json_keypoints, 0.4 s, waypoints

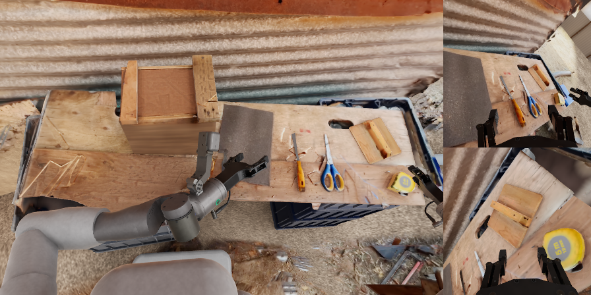R 360 -724 107, 83 -3 -56, -45 -63 -63, 45. L 380 -185 208, 63 -71 -31, -37 -63 68, 72. Camera 118 -10 889, 39 -13 -91, -6 -99 12
{"right": {"points": [260.8, -719.9, 174.1, 374.8, -703.4, 127.3, 345.4, -744.1, 86.3]}, "left": {"points": [305.1, -99.6, 245.8, 363.0, -214.3, 239.9, 397.5, -156.4, 176.7]}}

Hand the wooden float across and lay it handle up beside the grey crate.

{"right": {"points": [314.3, -722.9, 179.5, 415.7, -692.2, 114.6, 400.1, -751.4, 94.2]}, "left": {"points": [305.1, -99.6, 245.6, 363.3, -214.2, 239.7, 397.7, -156.2, 176.6]}}
